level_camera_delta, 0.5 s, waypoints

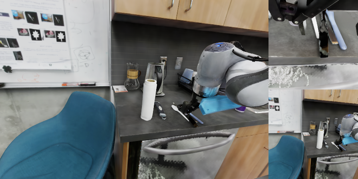R 324 311 478, 20 93 30, 97 -24 8, 88. Camera 370, 3 38 93, 100 -7 0

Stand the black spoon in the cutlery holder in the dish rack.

R497498506501501500500
